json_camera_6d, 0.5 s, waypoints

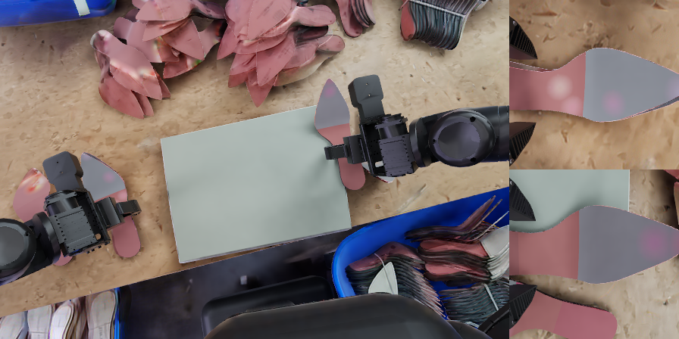R 209 -51 750, -8 -4 100, 97 -24 7, 68. L -305 107 728, -9 11 99, 90 -42 13, 68. Camera 760, 0 -29 -96
{"right": {"position": [0.209, -0.051, 0.750], "rotation": [-0.237, -0.969, -0.063, 0.968, -0.241, 0.069], "gripper": 0.068}, "left": {"position": [-0.305, 0.107, 0.728], "rotation": [-0.433, -0.899, 0.065, 0.897, -0.423, 0.129], "gripper": 0.068}}

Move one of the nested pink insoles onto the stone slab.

{"right": {"position": [0.208, -0.050, 0.750], "rotation": [-0.239, -0.969, -0.064, 0.968, -0.243, 0.068], "gripper": 0.069}, "left": {"position": [-0.305, 0.112, 0.742], "rotation": [-0.432, -0.899, 0.067, 0.897, -0.422, 0.131], "gripper": 0.069}}
